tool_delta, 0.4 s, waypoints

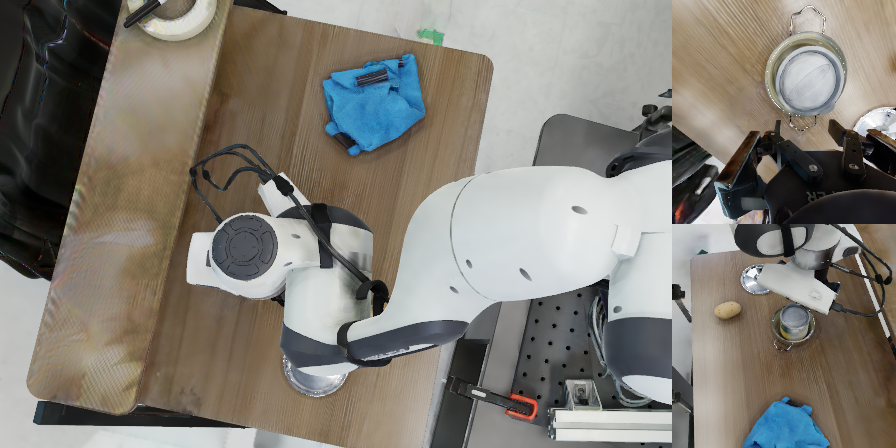R -96 1146 68, 0 100 -3, 67 -2 -74, 68. Camera 1175, 0 99 13, 100 0 0

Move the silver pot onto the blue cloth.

R503497501502503499460
